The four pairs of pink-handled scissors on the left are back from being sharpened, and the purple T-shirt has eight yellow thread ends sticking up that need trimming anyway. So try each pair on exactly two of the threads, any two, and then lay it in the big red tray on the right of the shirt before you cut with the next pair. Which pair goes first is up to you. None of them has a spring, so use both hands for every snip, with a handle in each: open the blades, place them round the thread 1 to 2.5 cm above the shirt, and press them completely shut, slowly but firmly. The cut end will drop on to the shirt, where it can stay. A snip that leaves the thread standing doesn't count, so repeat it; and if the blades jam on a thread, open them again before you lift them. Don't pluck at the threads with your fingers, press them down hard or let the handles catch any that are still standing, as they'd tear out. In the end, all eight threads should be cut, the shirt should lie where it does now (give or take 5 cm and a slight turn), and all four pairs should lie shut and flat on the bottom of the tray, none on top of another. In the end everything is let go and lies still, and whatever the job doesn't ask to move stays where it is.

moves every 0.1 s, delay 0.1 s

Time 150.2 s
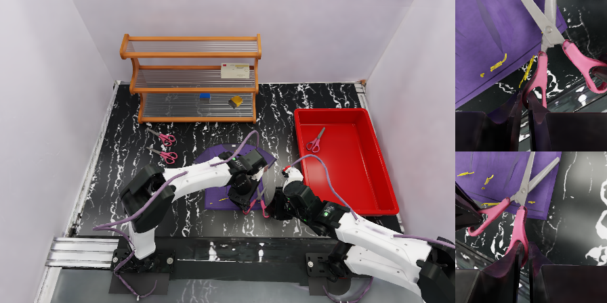C559 R537722332451570553587542525008 L519726332529596501582476448007

R496507502502497500494 L491507502496501501494
R497508503502497500494 L492508502497501501494
R497509503502497501494 L492509502497501501494
R498509503502497501494 L492509502497501500494
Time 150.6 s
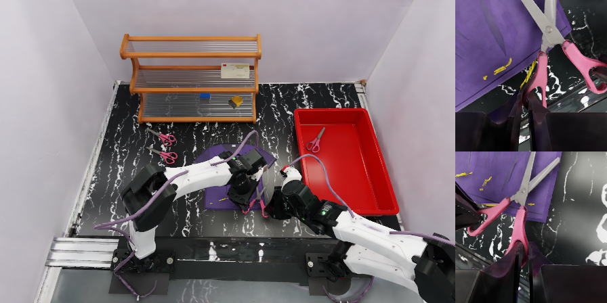C559 R537723333452570552587541525008 L519728332528596501582476448007

R498508502502497501494 L492508501497501500494
R497506501502497501494 L492507500497501500494
R498505500502497501494 L492505499497501500494
R498505499502497501494 L492505499497501500494
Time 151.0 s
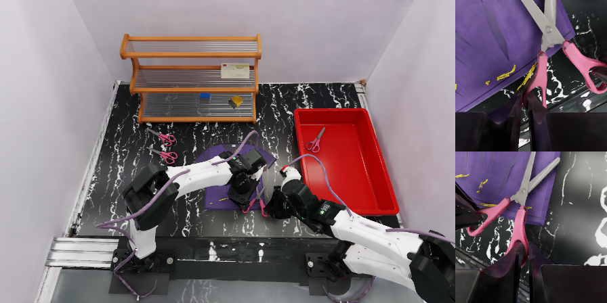C559 R537724333451570552587541526007 L519729333528596501582476448007

R498504499502497501494 L492504499497501500494
R498504499502497501494 L492504499497501500494
R498503499502497501494 L493503498497500500494
R498502499 L494502498497499500494
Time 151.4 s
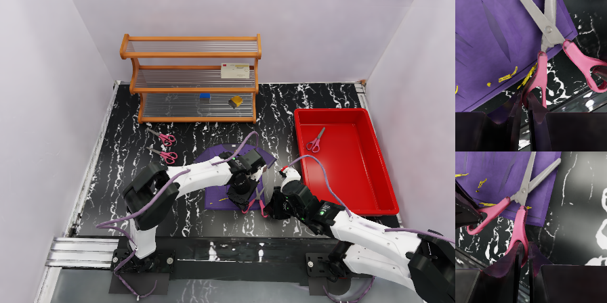C559 R536725333450569552587542527007 L518730333528596500581476447007

R499500500 L495501498497499501494
L496500499
L497499498
L497499498
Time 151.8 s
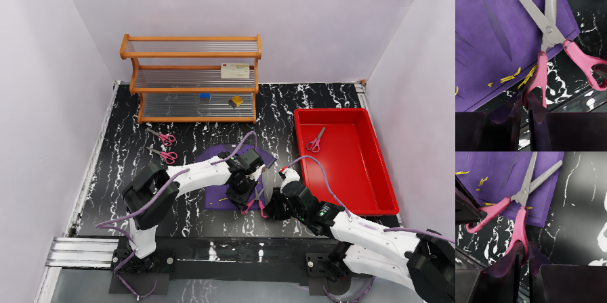C559 R536726333449569552586542529007 L518730333529596499581475447007

L497499498
L497499499
L497499499
L497499499
L498499499
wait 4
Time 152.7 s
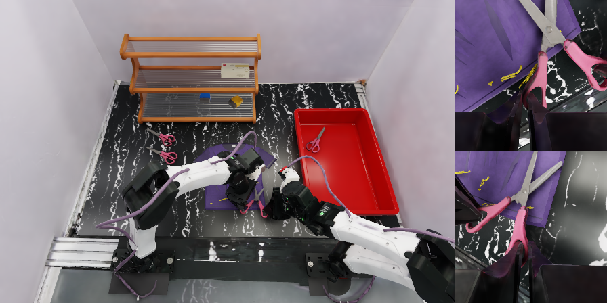C559 R536725333449569552586542530007 L517730333529596498581474448007

hold
hold
hold
R501500501500502499514
R501500501500501499510
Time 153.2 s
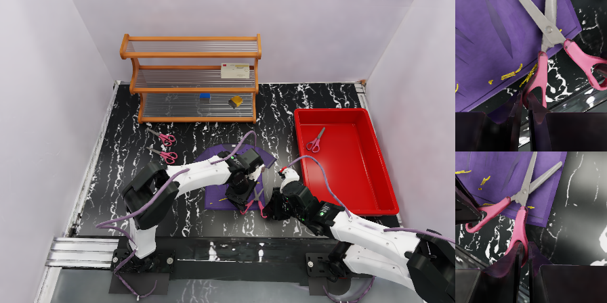C559 R536725333448568551586542530007 L517730332528596498581475448007

R501500501500501499508
L500501504
L501501504
L501501504
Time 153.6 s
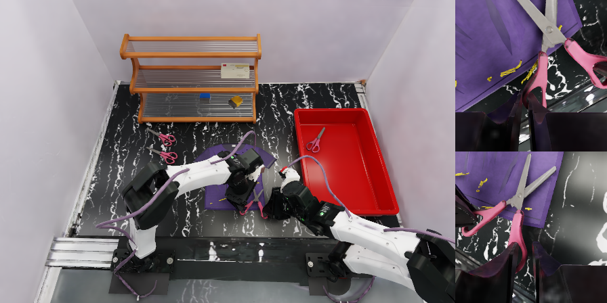C559 R536725333450569552586541529017 L517730332528596496582474448007

L501501503
L501501504
L500501503
L501501503
L500501503
L501501503
L501501503
L501501503
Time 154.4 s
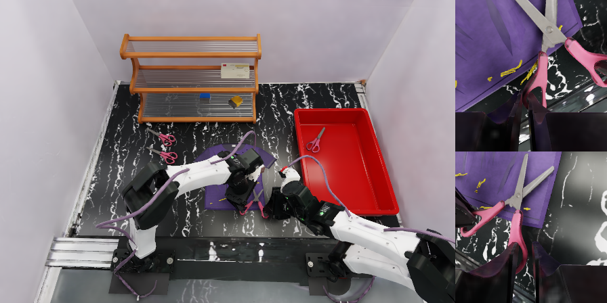C559 R536726334450569553587541528016 L517730332528596496582474448007

L501501503
R498497500500500502500 L501501503
R497494500501500503500 L501501503
R497489501501499505500 L500501502
R496484501502498506500
R496482500498496508500
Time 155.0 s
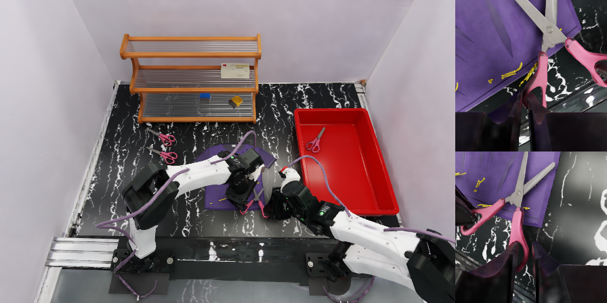C559 R537725333450569553587541528016 L517730332528596497582475448007

R497483499494495509500
R497487498492493507500
R497492494492492506500
R495495491494491504500
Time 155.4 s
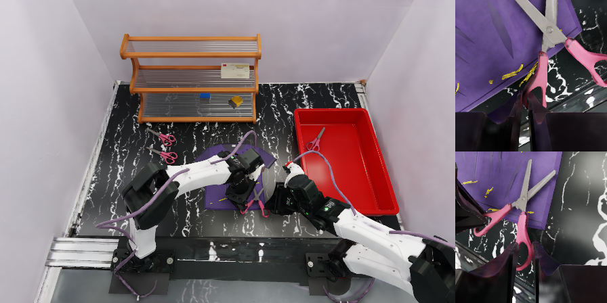C559 R537721335447568550584547525016 L517730333528596498582475448007

R496498491496493503500
R496499493498494502500
R496498496500495502500
R496497497501496502500
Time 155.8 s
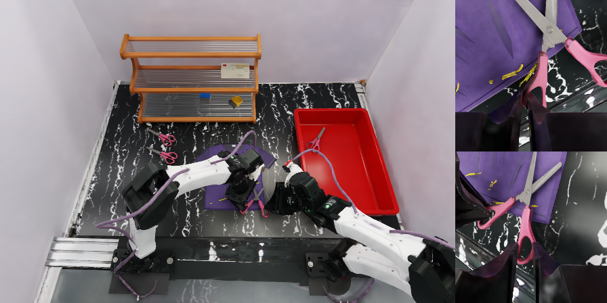C559 R537721334444569545583550526016 L517730333528596498582475448007

R497497498501496502500
R497497499501497502500
R498497499
R498498500
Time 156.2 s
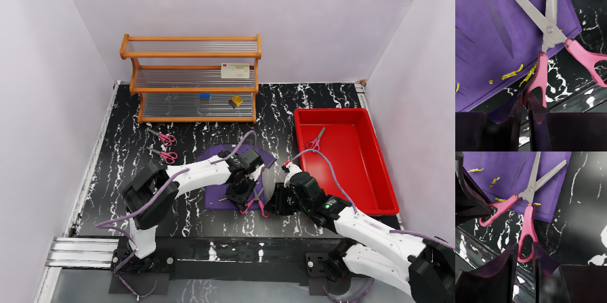C559 R536721333442569544582551528016 L517730333528596498582475448007

R499498501
R499498501
R499498502
R500498502
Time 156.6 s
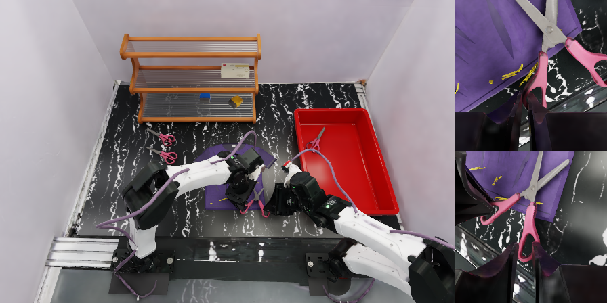C559 R536721333441569543581551529016 L517730333528596498582475448007

R500499501
hold
hold
R501502500
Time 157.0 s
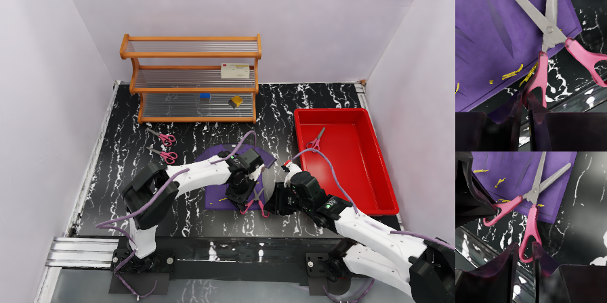C559 R536720333441567544580552529016 L517730333528596498582475448007

R501502499
R501502499
R501503500499501499500
R501504501498501498500
R502507500497501498500
R502509500496501497500
R502511499496501496500
R502512499496501496500
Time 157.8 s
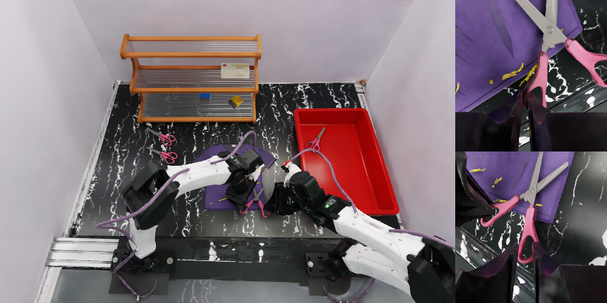C559 R536721333442569543581551528016 L517730333528596498582475448007

R502512499496500496500
R502511498495500496500
R502509498496500497500
R501508499497500497500
